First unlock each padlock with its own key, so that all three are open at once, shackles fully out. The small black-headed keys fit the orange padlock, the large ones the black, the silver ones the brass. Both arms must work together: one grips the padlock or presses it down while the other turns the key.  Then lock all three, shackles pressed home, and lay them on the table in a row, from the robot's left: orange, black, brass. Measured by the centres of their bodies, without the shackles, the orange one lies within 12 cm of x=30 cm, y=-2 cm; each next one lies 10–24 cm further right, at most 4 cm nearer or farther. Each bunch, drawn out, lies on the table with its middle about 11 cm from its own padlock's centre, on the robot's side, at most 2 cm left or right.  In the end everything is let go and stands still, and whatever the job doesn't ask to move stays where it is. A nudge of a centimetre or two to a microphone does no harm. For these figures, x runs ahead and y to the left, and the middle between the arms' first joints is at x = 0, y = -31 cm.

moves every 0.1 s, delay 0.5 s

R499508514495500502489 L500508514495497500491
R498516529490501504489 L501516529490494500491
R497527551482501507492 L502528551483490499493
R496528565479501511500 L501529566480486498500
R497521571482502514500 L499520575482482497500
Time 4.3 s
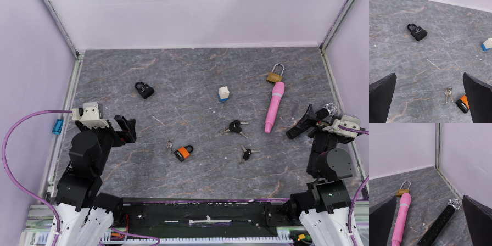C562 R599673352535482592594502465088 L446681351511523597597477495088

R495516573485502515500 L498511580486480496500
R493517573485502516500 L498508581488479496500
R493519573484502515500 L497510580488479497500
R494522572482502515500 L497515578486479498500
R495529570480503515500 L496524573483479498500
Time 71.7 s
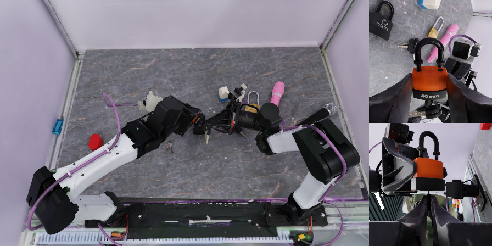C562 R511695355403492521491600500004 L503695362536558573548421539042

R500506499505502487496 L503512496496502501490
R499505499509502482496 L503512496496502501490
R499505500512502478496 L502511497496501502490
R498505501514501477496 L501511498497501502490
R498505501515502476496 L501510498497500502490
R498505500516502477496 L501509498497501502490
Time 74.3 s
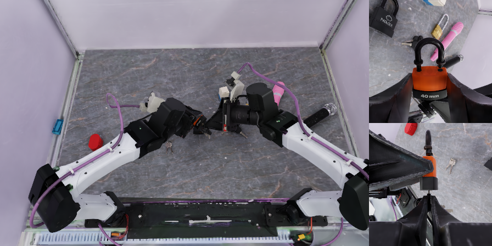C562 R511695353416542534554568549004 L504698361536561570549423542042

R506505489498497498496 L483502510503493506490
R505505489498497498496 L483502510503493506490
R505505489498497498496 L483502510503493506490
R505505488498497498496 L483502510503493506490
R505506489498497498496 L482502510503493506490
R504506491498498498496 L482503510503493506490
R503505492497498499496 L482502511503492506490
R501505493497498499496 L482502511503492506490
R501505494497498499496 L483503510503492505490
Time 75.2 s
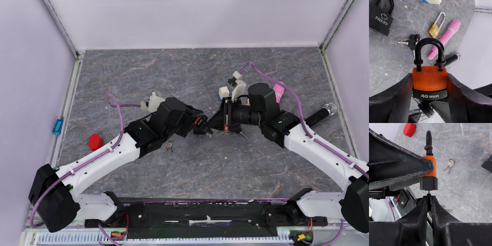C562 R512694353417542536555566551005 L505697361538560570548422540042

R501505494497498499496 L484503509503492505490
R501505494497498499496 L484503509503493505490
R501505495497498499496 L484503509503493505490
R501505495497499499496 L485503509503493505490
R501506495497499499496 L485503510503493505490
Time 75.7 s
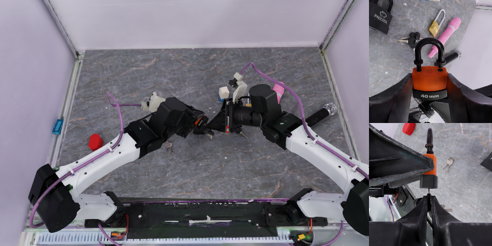C562 R513694352417542536555565552005 L505696360539560570549422539042

R501506495497499499496 L486504510503493505490
R502506495497499499496 L486504510502493505490
R502506496497499499496 L486504510502493505490
R502506495497499499496 L486504509502493505490
R502506495497499499496 L486504510502493505490
R502506495497499499496 L486504510502493505490
R502506496497499498496 L486504510502493505490
R502506495497499498496 L486504510503493505490
R501506495497501499496 L486504510503493505490
R501506495497502499496 L486504510502493505490
R501506495498503500496 L486504510502493505490
R502506497498504500496 L486504510502493504490
R502506497498504499496 L486503510502492504490
R502504500498504499496 L489502509502494503490
R499501505499504500496 L502499501
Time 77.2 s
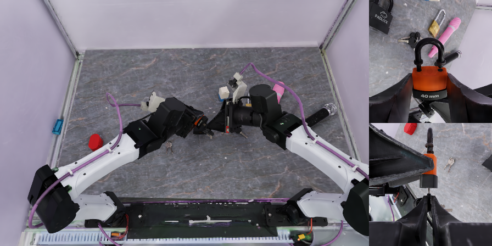C562 R513694352416541536554566552005 L505696360539560570549422539042

R498503506499504500496 L515496494500505494490
R498503506499503499496 L518495493499506493490
R498503506 L516494495499505492490
R499503506 L516492496500505492490
R499501505 L514493496500504493490
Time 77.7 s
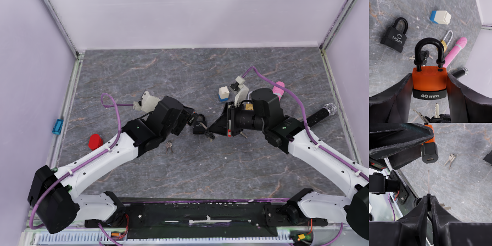C562 R514695349416541536554567551005 L497698364524561576553426543042

R499498503 L510495497500503495490
R499496502 L506497498
R499495502
R499495501
R499496501
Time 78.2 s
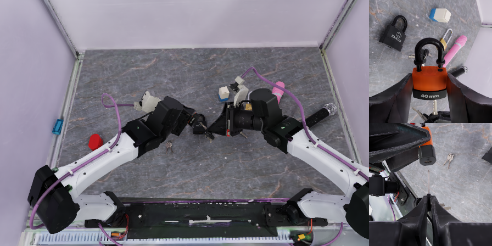C562 R514696350417543537556567549005 L499698364528561575552425542042

R499496501
R499496501
R499496501
R499496501
R499497501
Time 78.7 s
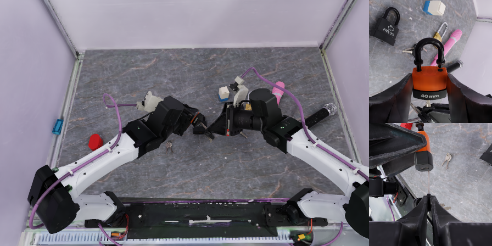C562 R514697351418543537557567548005 L501697363532559574549423541042

R499497501
R499498500
hold
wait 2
R502500497 L496501503
R504500495 L494500505
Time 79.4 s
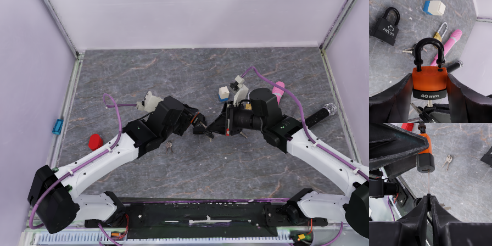C562 R513696351418542538557566549005 L501697363532559574549423541042

R507501492 L492500508
R510501489 L491500509
R513502485 L489500512
R515506482 L489499512
R496519480499502492496 L479498524
R475529480501505485496 L469498536
R451537486503508478496 L457497551
R439538497505512474496 L454497558501504500490
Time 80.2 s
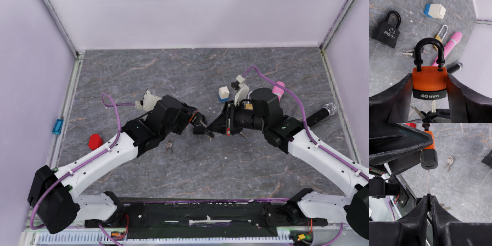C562 R514694350417540538555566550005 L499697365531560574549423541042

R437532515509518473496 L457493561502507499490
R440528523512520474496 L460487562504509498490
R444528523513521474496 L466484557506510497490
R447530522513520473496 L470484551506511498490
R449533521512519472496 L480486538505511498490
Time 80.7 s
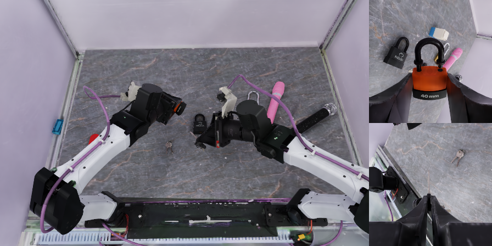C562 R502697341419546536559558556005 L484699377526562574547425546042

R451536519512518471496 L486486530505510498490
R462538517511516473496 L495488517504508498490
R474539514510515473496 L501489509504507498490
R494538511507513476496 L504490505503506498490
R506533510506511480496 L504490505503505499490
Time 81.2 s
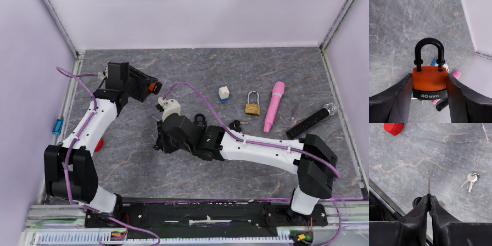C562 R468706344438559552577533554005 L465700399525563573546426548042

R520525508504509483496 L503491505503505499490
R523514507503507487496 L503491506503504499490
R521506505503505490496 L502492505502503499490
R518504505503505492496 L500495503
R517504505503504493496 L499498501
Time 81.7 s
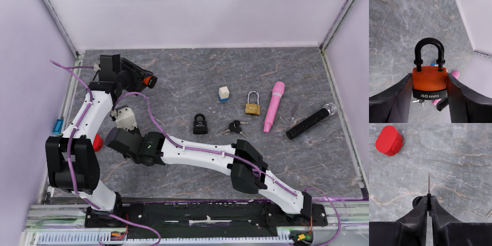C562 R443718347458564565588509547005 L462699403529562573548425545042

R516503504503504493496
R514503503502504494496
R511503502501503495496
R507502501501502497496
R503501500
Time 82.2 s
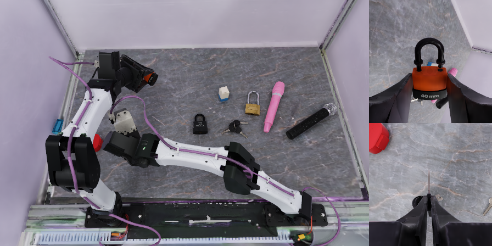C562 R445721348464565566589504545005 L462697405532560574549423541042

hold
hold
hold
hold
hold
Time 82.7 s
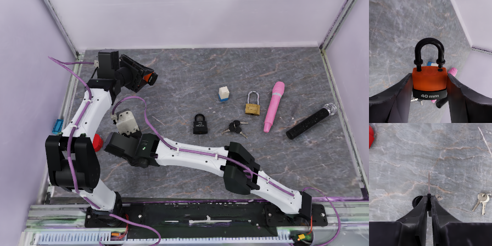C562 R449722349470566569591497542005 L462697405532560574549423541042

hold
R501512494
R504524489
R507530483
R504520480501499505496
R501505479501500508496
R503506478501500507496
R500499481501501508496
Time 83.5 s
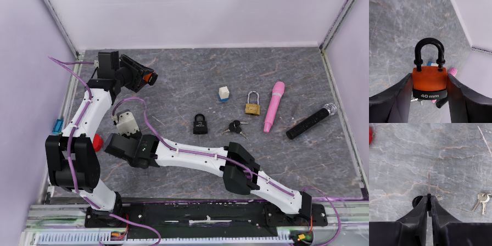C562 R450726348472566569591495542005 L462697405532560574549423541042

R500492483502501508496
R501492485501501506496
R502492487501501505496
R502492492500501504496
R501492496500500503496
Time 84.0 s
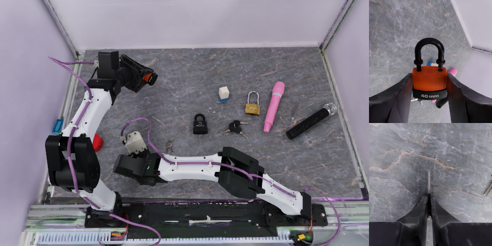C562 R456740339473568568590492543005 L462697405532560574549423541042

R500492499500500502520
R501492500500500502520
R501492500500500502518
R500491500
R499490500
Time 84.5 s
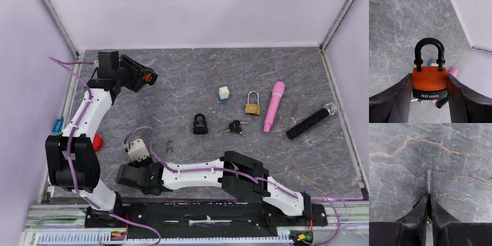C562 R456741334471566569591496542005 L462697405532560574549423541042

R497490500
R498493500
R499496500499500501517
R499498500499500500517
R501491496499500500522
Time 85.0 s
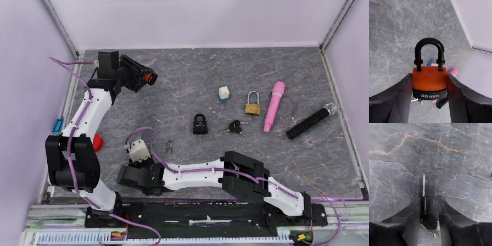C562 R457740334471566569591496542022 L462697405532560574549423541042

R503482493499500500512
R506470487499500499508
R507461483
R505469487
R504480493
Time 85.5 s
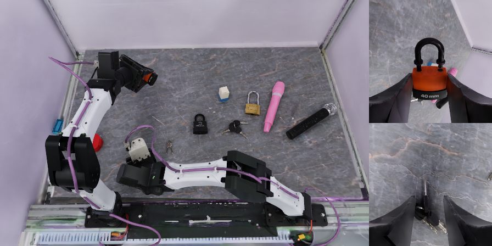C562 R456738334469565570591498542039 L462697405532560574549423541042

R505493500
R506501503501501496500
R504501503501501497500
R503501503
R502500503
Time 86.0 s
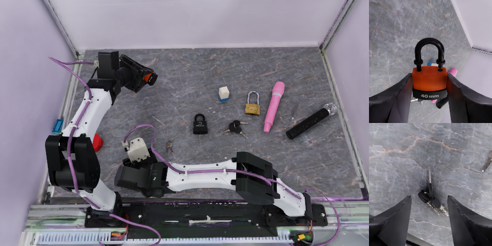C562 R457728329467565569590500543048 L462697405532560574549423541042

R501500503
R500501503
R500503502
R501504501
R500504501
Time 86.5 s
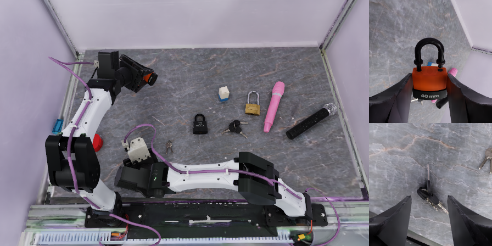C562 R458727329469566569590499543048 L462697405532560574549423541042

R500504500
R500504500
R500504500
R500494500 L500505492498504504490
R500484500 L499510483495508508490
R511470504499499498469 L498518469492514515490
R524462509497498498469 L498522459489519521490
R548466516495495495477 L498523452488523524490
R565464523493493496500 L497522448488524526490
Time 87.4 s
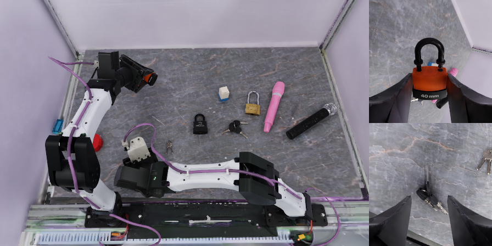C562 R458726329469565569591498542048 L462697405532560573549423542042

R577472527491492495500 L499519447489526526490
R575482525490490496500 L498518447489526527490
R570496521489488495500 L496522447489526527490
R567506518488486495500 L493527446487525528490
R564510517488485496500 L491534444486525528490
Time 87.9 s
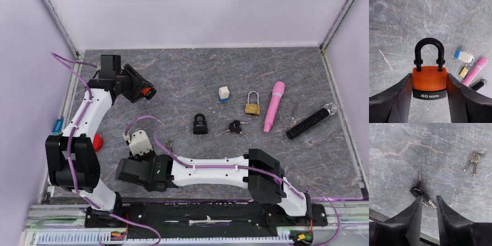C562 R465718332470567568590496543019 L460707394530575559567440543042

R562510518489484498500 L490539443485525528490
R561511517490484499500 L489540448486522526490
R559512517490483499500 L489539455488520523490
R558516517490483499500 L489534469492514518490
R557520517490482499500 L490531480494510513490
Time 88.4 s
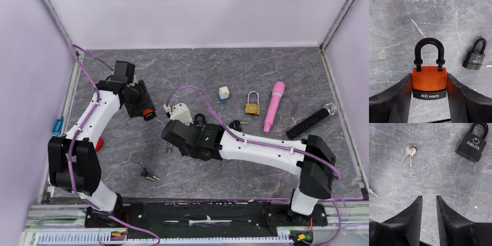C562 R497711346475576560589494545019 L462717377520590539591469525042

R557526516490482499500 L492520491497506509490
R555530515491481500500 L495512498499504506490
R545533511492482501500 L497505499500503504490
R535535509494483502500 L498503498499503503490
R516534505496485503500 L497503496498503503490
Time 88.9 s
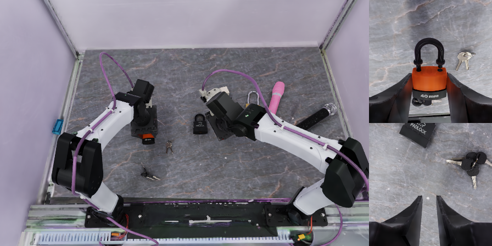C562 R526715357477584548586494551019 L461731360504597522600495505042

R504535502497486504500 L497503495498502503490
R494526499498489505500 L498503495498502503490
R491516499499491506500 L498503495498501502490
R490508500500494506500 L498503496
R492507499500495505500 L497502496
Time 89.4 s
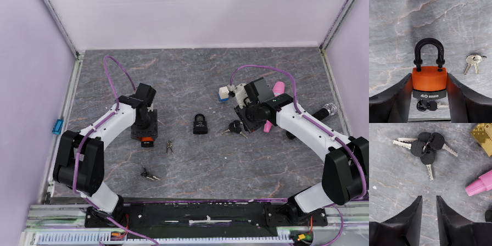C562 R552726365478591537581496559019 L459734360501598522600498502042

R493507497499496505500 L498501497
R493508496499496505500 L498501497
R494507496498497504500 L499500498
R495504497499498503500
R497501500
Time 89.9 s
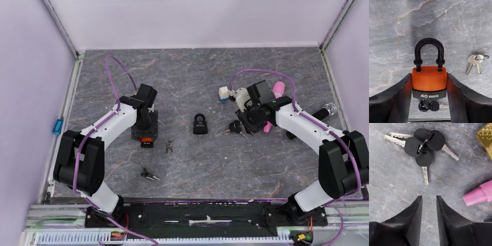C562 R552731366476591534577496564019 L459735359500598522600500500042

hold
hold
hold
R501501498
hold
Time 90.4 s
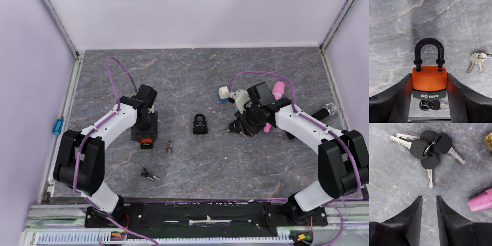C562 R551733365472590533575500566019 L459735359499598520600501500042

hold
hold
L500506501
L500512501
L500516501
L501516502
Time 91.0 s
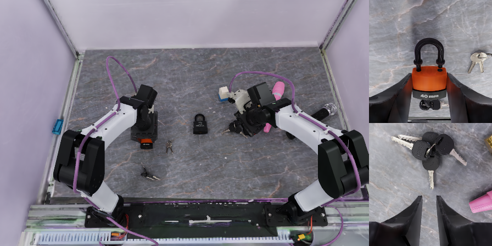C562 R550733365471590532574500567019 L459735358499598520600501500042

L502512505
L503510507503500499490
L503510507503500499490
L503509506
L502509505
L502508505
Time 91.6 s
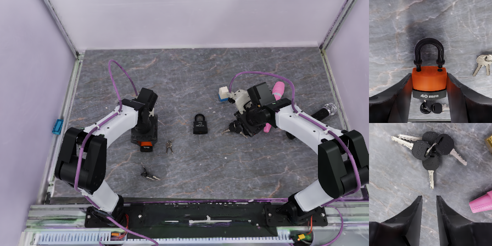C562 R550733365471590532574500567019 L458739357498598518600502500042

L501506505
L501504505
L501502505
L502502504
L502502504
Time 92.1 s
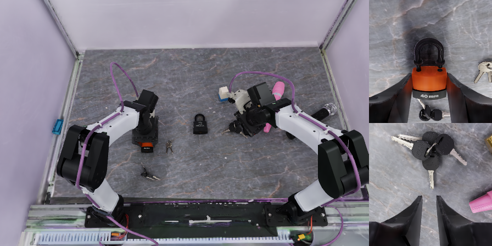C562 R550733365471590532574500567019 L459742357499598518600501500042

L501502504
L501501504
L500501502
hold
hold
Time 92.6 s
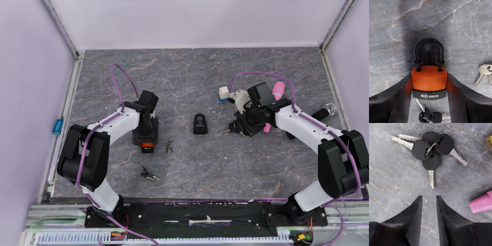C562 R550733365471590532575500567019 L459743358499598519600501500042

hold
hold
hold
R500508501500498500500 L500499500500500500520
R501518502500496500500 L500499500500500500520
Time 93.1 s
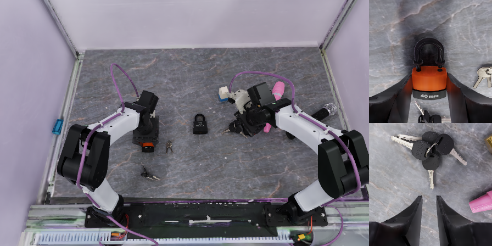C562 R551733365471590532575500567019 L459744358499598520600501500042

R501524502500494500500 L500498500500500500517
R500527505500493500500 L500498500
R499524507501494501500 L500494500502500499500
R497519508502496502500 L500489500504500499500
R496514507503497502500 L500480501507500497500
R496511507502497502500 L500472501510500496500
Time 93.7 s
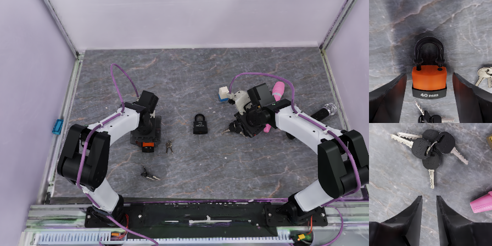C562 R551735364471590532574500567019 L459744358499598520600501500060

R496510507502497502500 L500467501512500495500
R496510506501497502500 L500468499512501495500
R497510504501497502500 L500475498509501496500
R497508504501498502500 L500481497507501497490
R497506503 L500485497506501498490
